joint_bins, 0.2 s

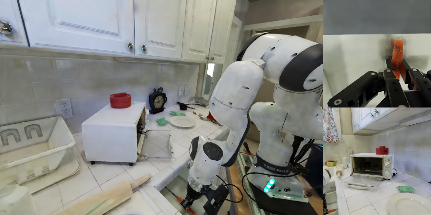R joints 61 36 -35 -148 -67 191 127, 331 188 -162, 16 -8 -98, 45 89 0, 17. Camera 333 632 447, 29 -90 -32, -94 -32 5

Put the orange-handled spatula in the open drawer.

128 128 128 128 128 128 128 0
